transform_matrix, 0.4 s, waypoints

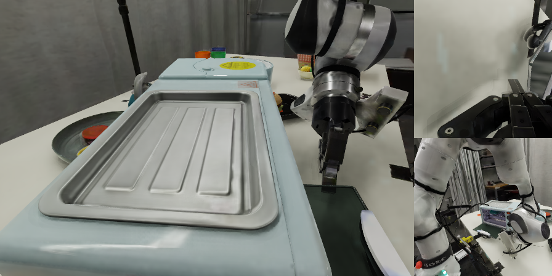R 377 79 32, -12 83 -54, -8 54 84, 0. Camera 402 455 315, 42 -76 -49, -88 -46 -4
matrix: -0.990 -0.078 -0.115 0.377 -0.139 0.539 0.831 0.079 -0.002 0.839 -0.545 0.032; gripper: 0.000

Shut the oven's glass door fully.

matrix: -0.989 -0.074 -0.127 0.361 -0.147 0.529 0.836 0.090 0.005 0.846 -0.534 0.029
